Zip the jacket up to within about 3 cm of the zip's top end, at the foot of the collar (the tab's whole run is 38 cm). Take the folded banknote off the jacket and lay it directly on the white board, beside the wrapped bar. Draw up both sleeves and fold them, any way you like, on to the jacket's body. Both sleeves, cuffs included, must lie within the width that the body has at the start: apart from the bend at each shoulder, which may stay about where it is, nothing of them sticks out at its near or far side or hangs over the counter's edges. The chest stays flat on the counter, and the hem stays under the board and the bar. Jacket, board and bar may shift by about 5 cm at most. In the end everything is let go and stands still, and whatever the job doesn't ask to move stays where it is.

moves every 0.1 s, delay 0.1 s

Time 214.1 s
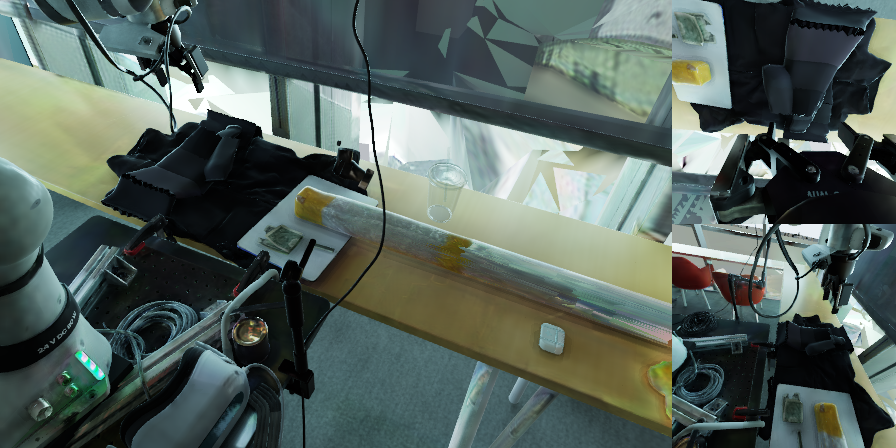C542 R416620490510598519407502536089e401499375

hold
hold
hold
hold
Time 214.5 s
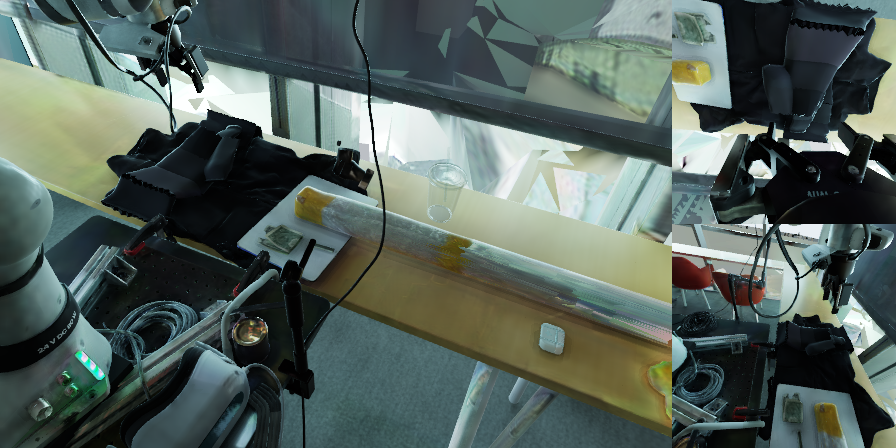C542 R416620490510598519407502536089e401499375

done
